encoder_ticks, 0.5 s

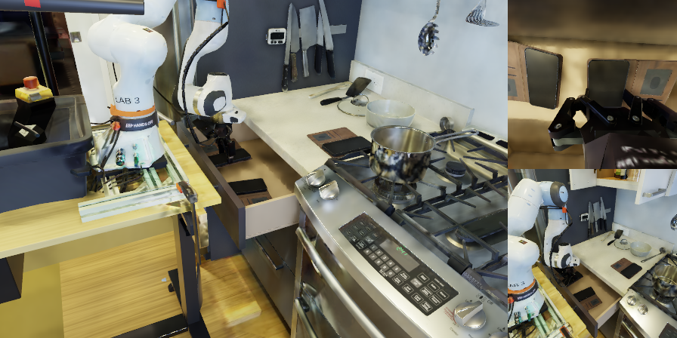R joints 31 47 -6 -148 -7 198 30, 327 152 -140, 4 -2 -100, -5 100 -2, 78. Camera -135 -1142 638, 35 78 -52, 91 -41 0
2404,2582,1984,367,1968,4298,2395,78

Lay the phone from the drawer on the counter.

2444,2227,1974,205,1994,4098,2410,62
